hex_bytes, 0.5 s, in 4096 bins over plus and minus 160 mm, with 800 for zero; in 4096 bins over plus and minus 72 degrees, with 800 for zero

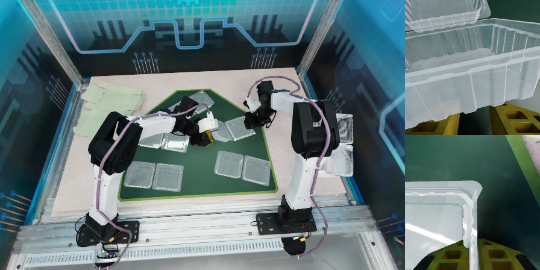R 208 805 556, -25 95 18, 92 17 36, 5. L 30 789 482, 69 73 5, 13 -5 -99, 25. Camera 824, 0 85 53, 100 0 0

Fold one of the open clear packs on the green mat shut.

8117FB7E68D4803834FFFB877649068B480C759BA6
